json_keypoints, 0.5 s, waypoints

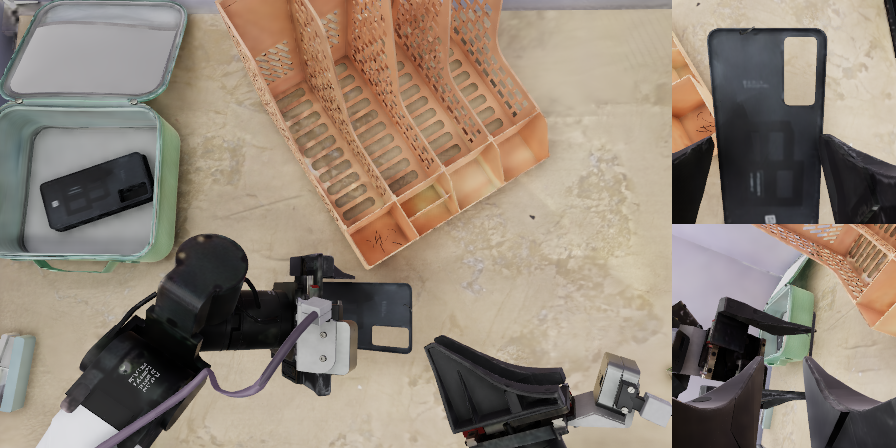R 236 -98 242, 92 38 -6, 12 -42 -90, 29. L 263 0 176, -2 -90 -43, -100 2 1, 76. Camera 299 1 713, 13 2 -99, -1 -100 -2
{"right": {"points": [124.5, -143.3, 249.3, 232.7, -87.9, 264.2, 238.3, -108.5, 220.6]}, "left": {"points": [265.2, 107.8, 228.3, 214.7, 0.7, 176.5, 310.7, -1.2, 176.0]}}

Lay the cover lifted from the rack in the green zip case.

{"right": {"points": [163.5, -183.0, 241.6, 223.3, -76.3, 239.1, 255.3, -105.4, 218.9]}, "left": {"points": [264.9, 108.0, 228.3, 222.4, 0.8, 176.3, 302.6, -0.8, 175.7]}}
